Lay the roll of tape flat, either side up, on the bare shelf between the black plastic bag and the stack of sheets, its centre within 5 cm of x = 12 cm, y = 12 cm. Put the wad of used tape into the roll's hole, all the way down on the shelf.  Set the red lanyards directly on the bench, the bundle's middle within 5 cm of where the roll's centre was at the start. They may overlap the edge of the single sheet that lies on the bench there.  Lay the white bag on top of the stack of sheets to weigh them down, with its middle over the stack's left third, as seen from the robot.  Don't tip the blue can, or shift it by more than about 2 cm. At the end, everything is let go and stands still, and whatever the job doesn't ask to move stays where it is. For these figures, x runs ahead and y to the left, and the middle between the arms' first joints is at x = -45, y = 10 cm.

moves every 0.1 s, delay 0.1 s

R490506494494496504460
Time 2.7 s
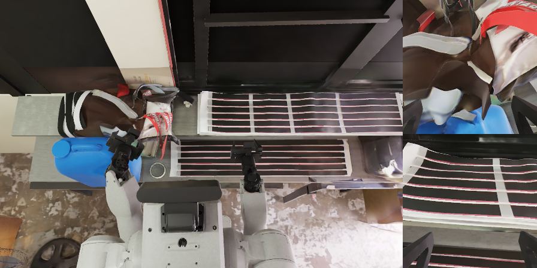C572 R543813346496537593600498506090e545804187 L420785341497562578585543468089e446811213

R480511488488493508460
R477513485486491510461
R478511486487491509482
R477513486486491508500
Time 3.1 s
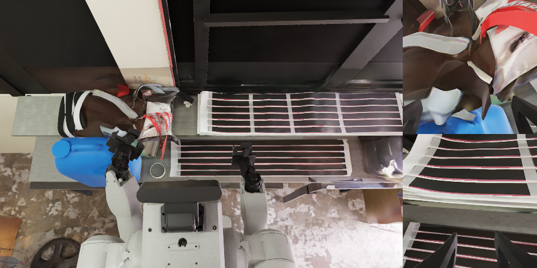C572 R534819340479553582598514516035e545804188 L420785341497562578585543468089e446811213

R476513486486491508500
R473513488488491507500
R471514491489491506500
R476512493492493504500e516502508
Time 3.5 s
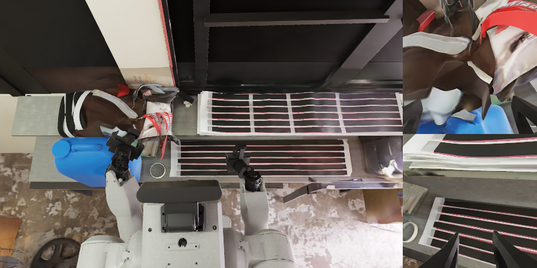C572 R523825333463565567593529524035e548804189 L420785341497562578585543468089e446811213

R477513495494494501500e518502508
R475516495495493498500
R471518495494493498500
R481511498497495498500e530500512
